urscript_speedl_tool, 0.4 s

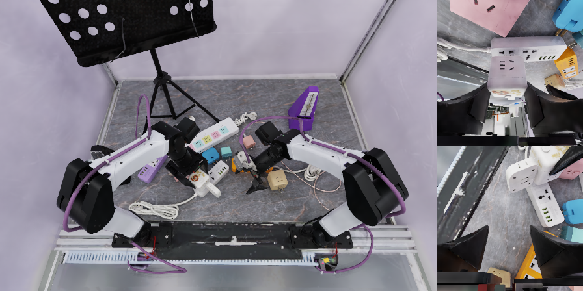R 61 756 279, -75 55 -37, -44 1 90, 79. L -93 749 291, 18 98 -7, 67 -7 74, 57. Camera 850, -3 87 49, 100 3 0

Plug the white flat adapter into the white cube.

speedl(in_tool([-0.001, -0.001, 0.000, -0.01, 0.00, -0.01]), a=5) # right
rq_move(26) # right
speedl(in_tool([-0.002, -0.001, -0.001, 0.00, 0.00, 0.00]), a=5) # left
rq_move(130) # left
